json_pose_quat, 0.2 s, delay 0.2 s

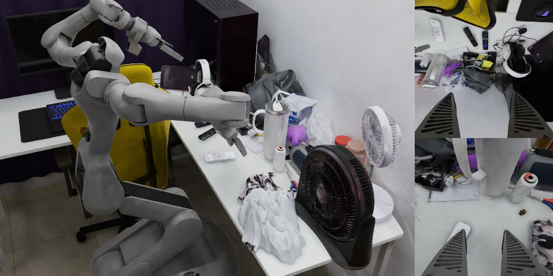R 490 -9 100, 43 12 -89, 22 -97 -2, 80. L 345 338 419, 78 1 -63, -1 100 0, 118. Camera -242 -1443 1252, 32 76 -56, 92 -38 0
{"right": {"position": [0.490, -0.009, 0.100], "rotation": [0.035, -0.967, -0.108, -0.228], "gripper": 0.080}, "left": {"position": [0.345, 0.338, 0.419], "rotation": [0.431, -0.005, 0.902, 0.003], "gripper": 0.118}}

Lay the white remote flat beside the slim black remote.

{"right": {"position": [0.441, 0.064, 0.082], "rotation": [-0.008, -0.974, 0.025, -0.225], "gripper": 0.082}}
